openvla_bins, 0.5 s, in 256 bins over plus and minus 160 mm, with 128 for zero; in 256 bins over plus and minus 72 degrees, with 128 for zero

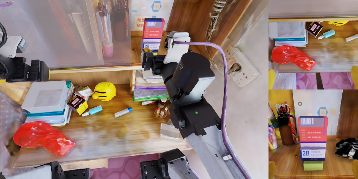R 93 -132 426, -13 -81 57, 99 -7 12, 92. L -340 -41 408, -11 16 98, 99 -7 13, 93. Camera 807, 6 -60 -79

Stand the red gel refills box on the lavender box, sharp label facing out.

127 128 128 128 128 128 255 128 128 128 128 128 128 255
